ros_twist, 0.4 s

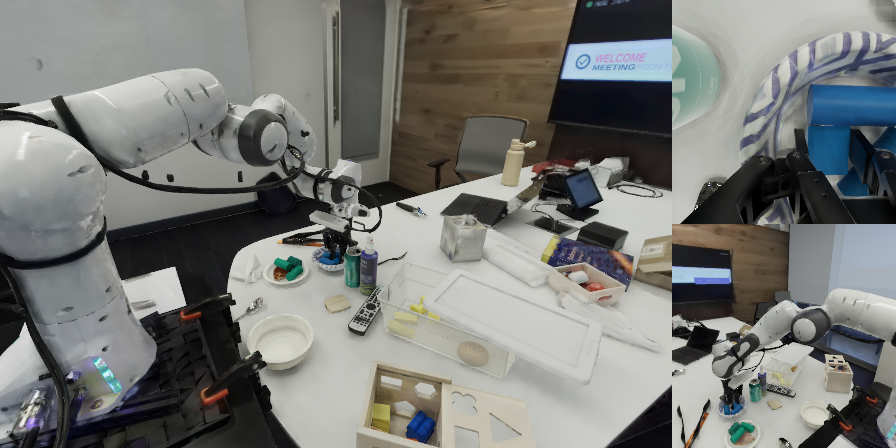R 626 307 24, -18 -6 -98, -34 94 1, 35. Camera 124 -517 628, 47 77 -43, 85 -52 -1

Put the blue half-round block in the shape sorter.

twist: {linear: {x: 0.001, y: -0.001, z: 0.001}, angular: {x: 0.00, y: 0.00, z: 0.00}}
gripper: {position: 0.035}
